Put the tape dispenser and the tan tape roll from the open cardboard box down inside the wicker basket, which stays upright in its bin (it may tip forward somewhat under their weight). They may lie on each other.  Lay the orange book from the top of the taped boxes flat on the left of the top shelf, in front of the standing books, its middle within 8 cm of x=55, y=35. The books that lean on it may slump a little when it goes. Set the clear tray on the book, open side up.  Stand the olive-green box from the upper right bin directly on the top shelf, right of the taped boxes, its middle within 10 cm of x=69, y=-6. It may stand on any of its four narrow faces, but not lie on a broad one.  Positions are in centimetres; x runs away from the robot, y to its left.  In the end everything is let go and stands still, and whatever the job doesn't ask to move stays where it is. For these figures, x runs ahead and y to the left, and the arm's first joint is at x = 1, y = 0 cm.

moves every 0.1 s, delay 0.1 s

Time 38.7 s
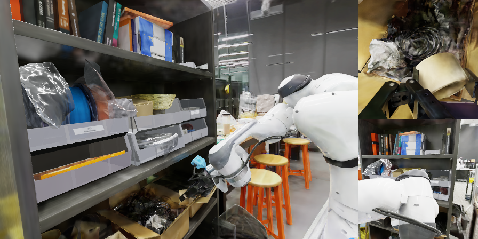C507 R499613437421561509526520594061e626508422

R546449493503501502490
R544452492504498500490
R540456489504496499490
R527466488503496500490
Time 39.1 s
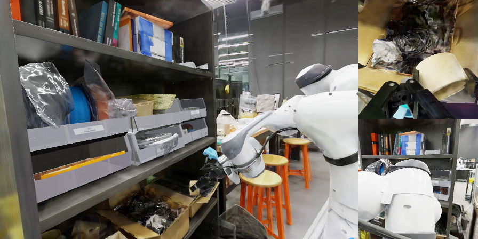C507 R512603439422561513530519594061e638500416

R514475489502496501490
R504482489502497502490
R497485491501497503490
R495486493501498504490
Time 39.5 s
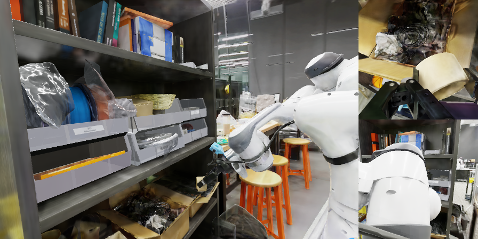C507 R518599437423563512529517594061e643492411

R495486495501498504490
R497487496501499504490
R499491498
R500495499
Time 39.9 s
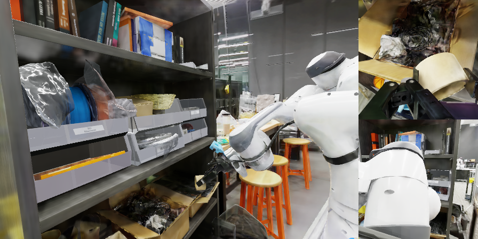C507 R517596436422561511526516595061e644492410

R499498500
R497499500
R496500500
R496500500
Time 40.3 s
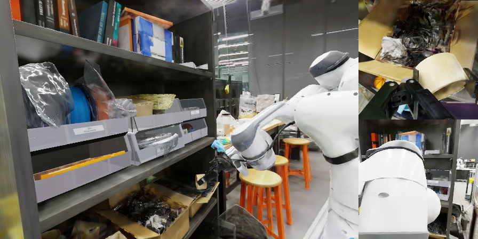C507 R518595436421560511526516595061e646492409

R498501501
R499501502
R499501503
R500501503
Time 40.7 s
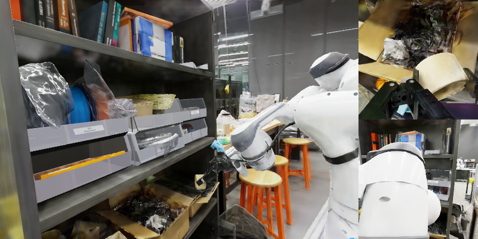C507 R517595435420560511526517595061e646493409

R500501503
R500501503
R500501503
R500501502
hold
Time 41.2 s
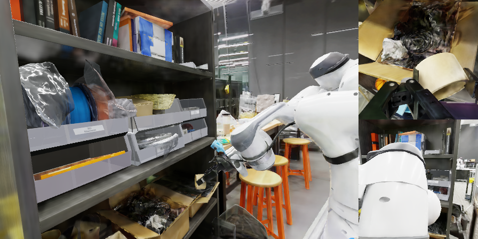C507 R517595436421560511526517595061e646493409

hold
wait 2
R502491496501503495490
R506480493503506492490
R511465487505510485490
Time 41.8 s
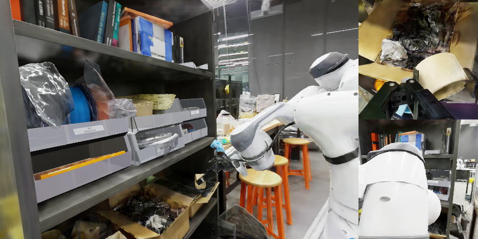C507 R517594436421559513528516595061e644491409

R518455479507512479490
R524451475509512474490
R531453473510512471490
R534464478513507470490e411379406
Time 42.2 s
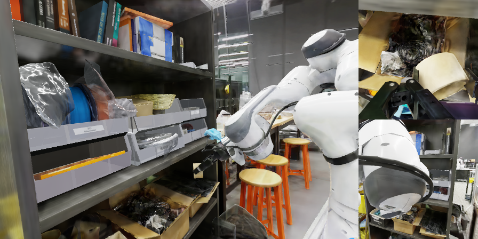C507 R515579433428565524540510591061e632472405

R537476484516502470490
R539489491518496471490
R537499494517492473490
R534504497516489474490
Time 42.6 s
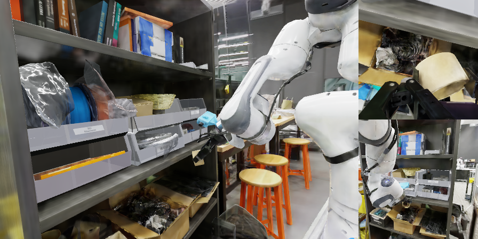C507 R516565429440572536539487591061e615445383

R530505498515488475490
R526504498515486476490
R523503498515485477490
R521502498515484477490
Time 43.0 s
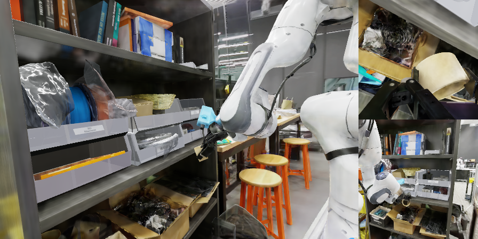C507 R519560429449575543523464590061e608438366

R520502497515484478490
R519501497515484478490
R518501498514484478490
R517500499514483478490
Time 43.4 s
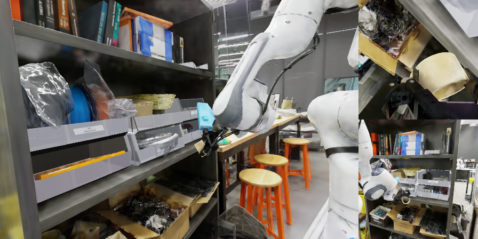C507 R520556428454574549502446584061e605435357

R515499500514483479490
R514498501513483479490
R514497500513484480490
R514496500513484480490
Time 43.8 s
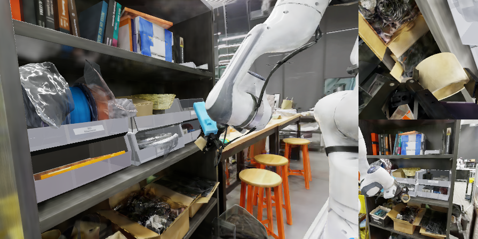C507 R521551428458573554479434572061e604435350

R513495500514483480490
R514494501514483480490
R515493501515484481490
R516492502516484481490
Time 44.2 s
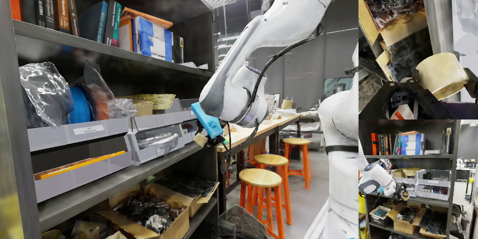C507 R520547428459570558457429556061e603434346

R516492502516485481490e500501481
R516488501516484481490e505501476
R517484500517484482490
R516476499517483484490
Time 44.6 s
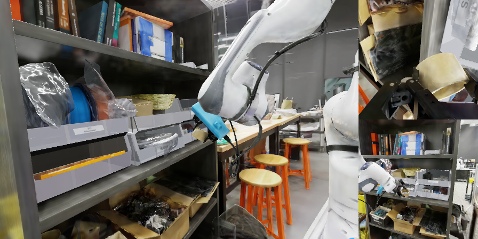C507 R519540428458565563439428534061e604435341

R516470497517482486490
R516467496517482487490
R515467494517481487490
R514468493516480487490
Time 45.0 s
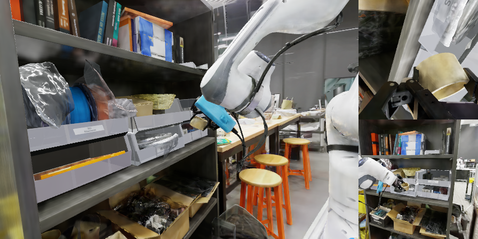C507 R518527428453557567429430509061e611436334

R512469493516480486490e542519457
R512470494517480486490
R511470494517480486490
R511472494517480486490
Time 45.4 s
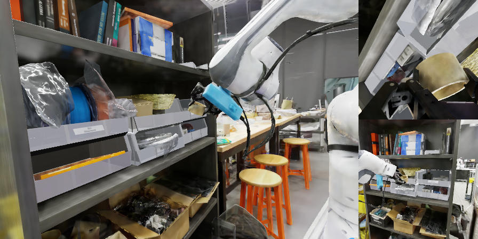C507 R516512426444548567425437482061e623440325

R511474495516480486490
R510477498516480486490
R508481499517481487490
R503488502517481487490
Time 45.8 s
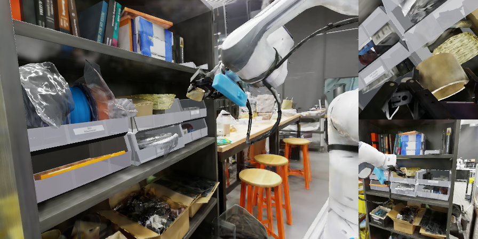C507 R516497425435540564426449456061e633446320

R496494502518481487490
R491499504518481487490
R489498507519482487490
R487496509520483488490
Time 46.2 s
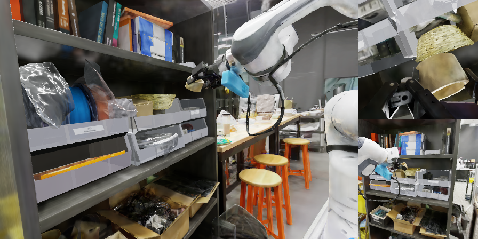C507 R514489426426534559432466435061e642449326

R487494510520483488490
R484495512520484489490
R481495514519485490490e505499548
R472501518515488491490
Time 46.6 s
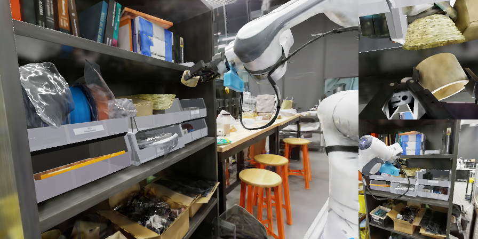C507 R510483428420528552442485419061e647449338

R463506522511491492490
R468511520508495493490
R463517525505498493490
R460520528504500493490
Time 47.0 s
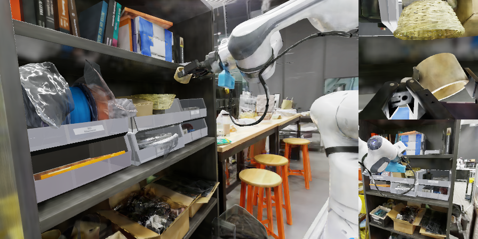C507 R503480432415524547450494413061e646449352

R463521526503500493490
R459522529503501493490
R459522531503502493490
R465522526503502494490
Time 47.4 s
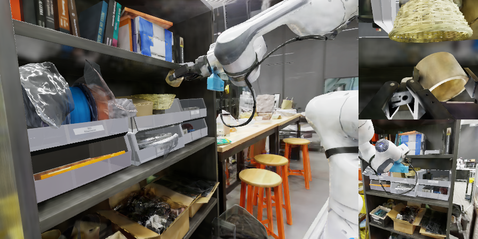C507 R494482437415526546452495413060e637445362

R469526523502502492490
R473526519500501491490
R477526517499501491490
R480525514499501491490
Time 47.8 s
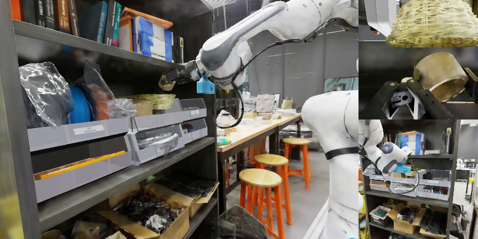C507 R486485442416528546451497413060e627442368

R484524511499501491490
R487524509498500491490
R489524508498500491490
R489524508497500491490
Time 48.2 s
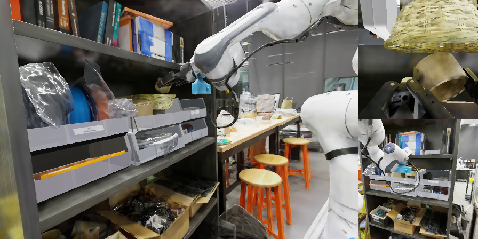C507 R482488445417532547450498413060e621440368

R490524507497500491490
R490524507497500491490
R491524507497501491490
R493522507498501492490
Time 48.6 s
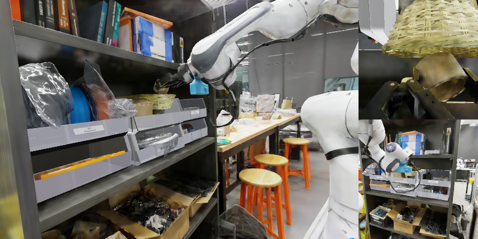C507 R480489446418536545451498413060e619440367

R495521506498501493490
R497520505499501494490
R499519504499501494490
R499519504499501494490
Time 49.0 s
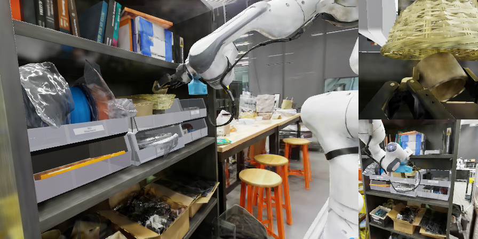C507 R478490446419537545451499413060e616439367

R499518504499501494490
R499516504499501495490
R500511504500500496490
R501506503
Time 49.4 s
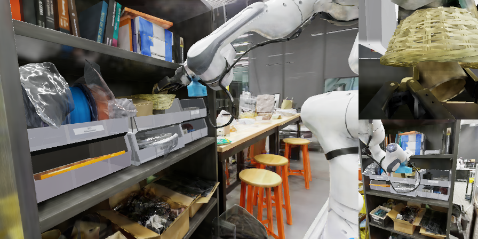C507 R478494447421541545450499413060e614438366

R502501502
R502499501
R502498499
R501498498
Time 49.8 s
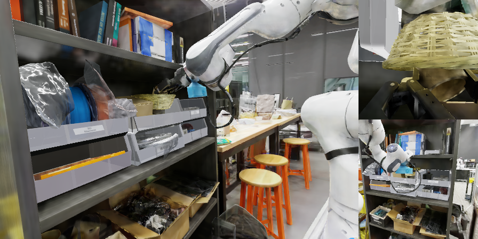C507 R478495448422542546450500414060e613438366

R501499497
R501499497
R501499497
R501499497
R500499497
R500499497
R500500497
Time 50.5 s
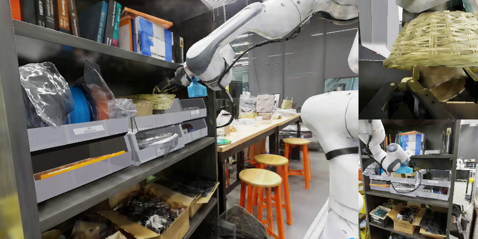C507 R478495448421542545450500413060e613438366

R500501498
R500501498
R500502498
R500502498500500500518
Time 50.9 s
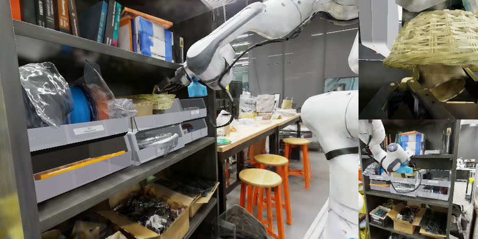C507 R478494448421542545450500413060e614438366

R500501498500500500518
R500500498500500500518
R500500499500500500511
hold
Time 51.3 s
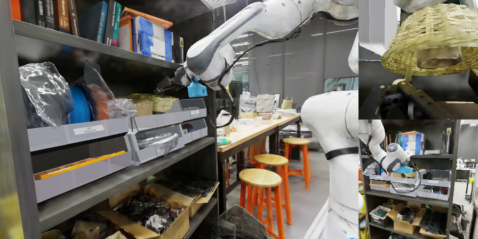C507 R478495447421542545451500413077e614438366

R501501501
R501501501
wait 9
R509495495
R518491490
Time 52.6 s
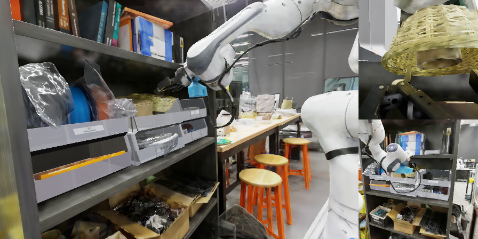C507 R478495447421542545450500413078e615438365

R528486483
R536483478
R533485479
R536485476
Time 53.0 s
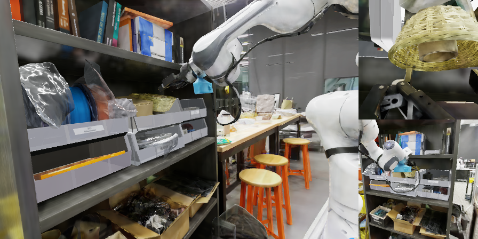C507 R485491444422542547449501414078e620438358

R538487474
R538488473
R540487472501499500474
R542486471503499499474
